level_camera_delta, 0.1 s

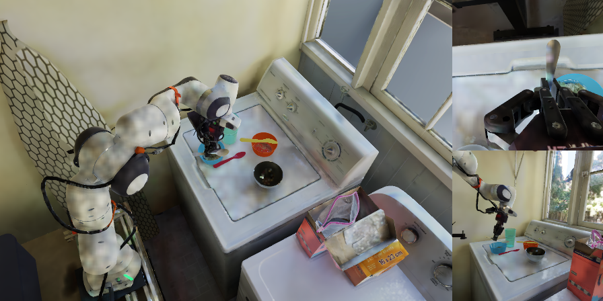R -75 1059 773, -25 93 -26, -41 13 90, 11. Camera 1178, 0 80 60, 100 0 0

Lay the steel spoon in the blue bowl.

R469479532501483530490
